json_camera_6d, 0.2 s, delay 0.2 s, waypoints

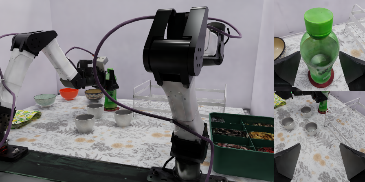R 117 -71 828, -62 -2 78, 78 -14 61, 86. L -136 -32 1201, 56 -11 82, 83 13 -55, 83. Camera 374, 0 -97 -23
{"right": {"position": [0.117, -0.071, 0.828], "rotation": [-0.098, -0.990, -0.102, 0.776, -0.140, 0.615], "gripper": 0.086}, "left": {"position": [-0.136, -0.032, 1.201], "rotation": [0.045, -0.985, -0.167, 0.827, 0.131, -0.547], "gripper": 0.083}}

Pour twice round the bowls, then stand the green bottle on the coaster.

{"right": {"position": [0.117, -0.072, 0.828], "rotation": [-0.097, -0.990, -0.100, 0.777, -0.138, 0.614], "gripper": 0.086}, "left": {"position": [-0.136, -0.021, 1.202], "rotation": [0.069, -0.987, -0.146, 0.825, 0.139, -0.548], "gripper": 0.086}}
